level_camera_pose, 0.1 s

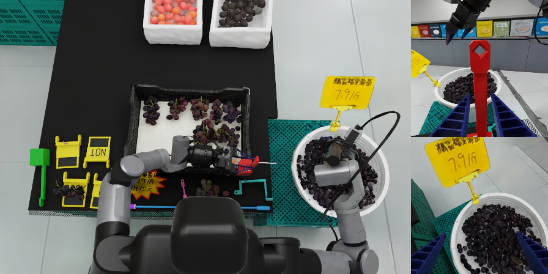R 534 1106 312, 45 69 57, 84 -10 -54, 103. L 195 1151 250, 99 -1 -13, -13 1 -99, 33. Camera 1394, 1 96 29, 100 -2 0
R634777328545569557584490446103 L549788312599499487487501401033

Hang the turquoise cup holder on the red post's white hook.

R625791324560561552578471444064 L538786316600498494494502400033
